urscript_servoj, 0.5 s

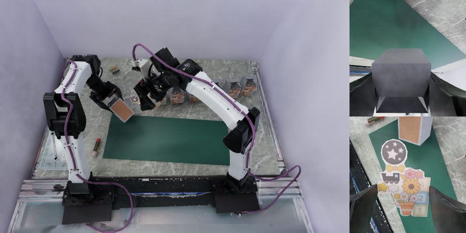R joints 43 110 117 -60 -22 -5, 292 53 261, 15 66 -74, 85 -47 -25, 73. L joints -4 124 108 -80 21 -44, 366 199 121, -12 -35 -93, 68 -71 18, 62. Camera -160 24 952, 48 -9 -87, -8 -100 6
servoj([0.7579, 1.9257, 2.0421, -1.0464, -0.3873, -0.0910]) # right
rq_move(42) # right
servoj([-0.0643, 2.1675, 1.8936, -1.4033, 0.3663, -0.7733]) # left
rq_move(74) # left

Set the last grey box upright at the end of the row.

servoj([0.8216, 1.9526, 1.9753, -1.0525, -0.1511, -0.2381]) # right
rq_move(60) # right
servoj([-0.2011, 2.2194, 1.6781, -1.3800, 0.9101, -1.1472]) # left
rq_move(104) # left
